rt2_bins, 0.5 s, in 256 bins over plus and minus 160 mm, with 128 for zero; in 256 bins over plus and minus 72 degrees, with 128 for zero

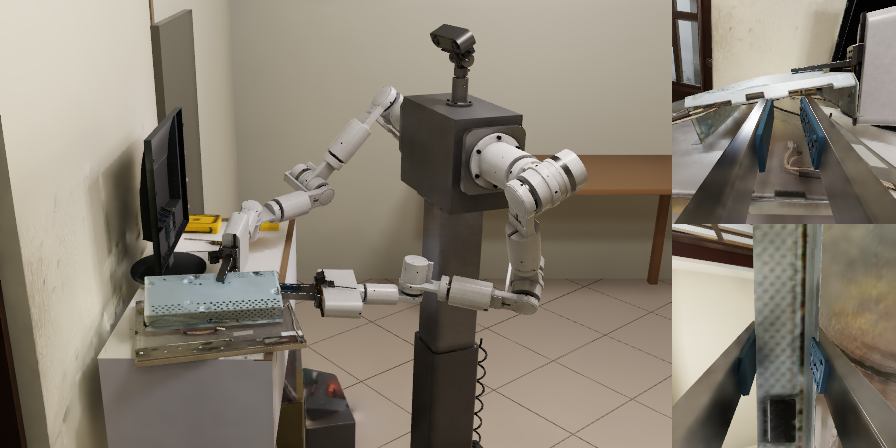R 624 47 83, 44 86 -26, -2 -28 -96, 30. L 490 96 64, 98 -16 11, -18 -97 17, 21. Base. Camera 905 1735 849, -30 -89 -34, -95 32 0

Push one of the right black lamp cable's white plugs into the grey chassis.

0 131 126 130 128 128 128 255 136 110 107 150 157 146 184 128 128 128
